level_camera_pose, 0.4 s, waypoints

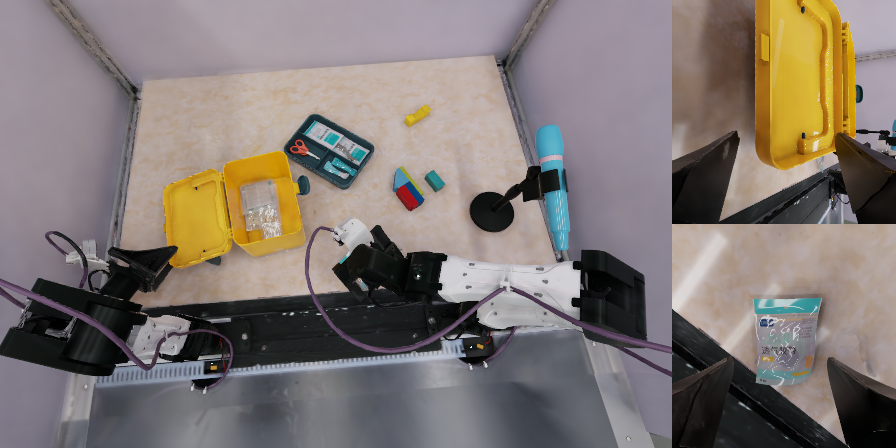R 51 785 172, -44 79 43, 70 0 71, 90. L -394 745 190, 33 29 90, 45 -89 12, 89. Camera 840, -1 94 34, 100 2 0
R513696293456579543570500571090 L401686298533529590545411512089

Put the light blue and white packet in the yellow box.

R513706295455578544570499571090 L401686298533529590544411512090
